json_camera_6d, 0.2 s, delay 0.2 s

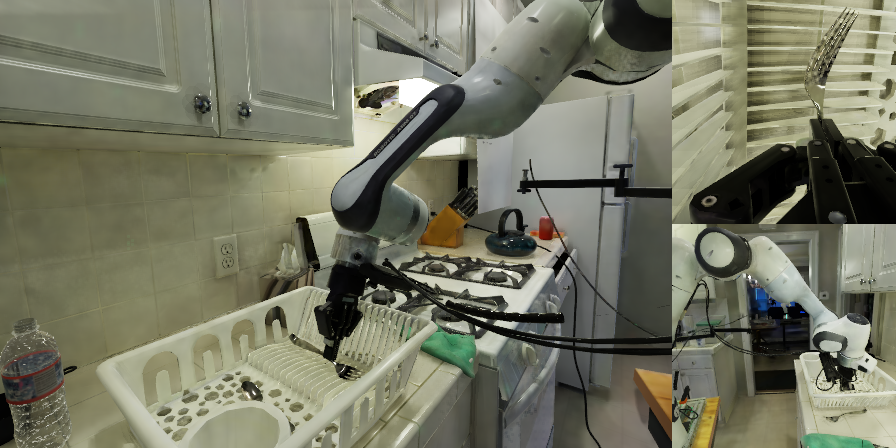R -10 240 607, -24 96 -13, -58 -25 -77, 6. Camera 385, -3 -99 -15
{"arm": {"position": [-0.010, 0.240, 0.607], "rotation": [0.776, 0.112, -0.621, -0.584, -0.246, -0.774], "gripper": 0.006}}

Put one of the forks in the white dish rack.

{"arm": {"position": [-0.010, 0.238, 0.605], "rotation": [0.772, 0.101, -0.628, -0.592, -0.248, -0.767], "gripper": 0.021}}
